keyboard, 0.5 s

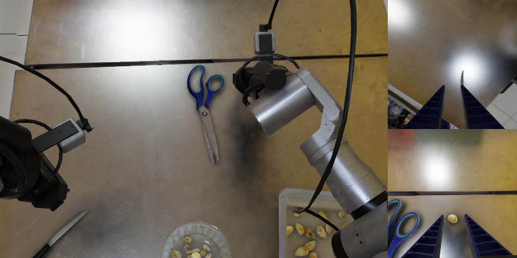R 161 825 506, -6 71 70, 100 0 8, 39. L -227 721 203, 20 96 17, 65 0 -76, 31. Camera 864, 2 92 40, 100 -2 0

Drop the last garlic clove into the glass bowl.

R> a1 f3 z2
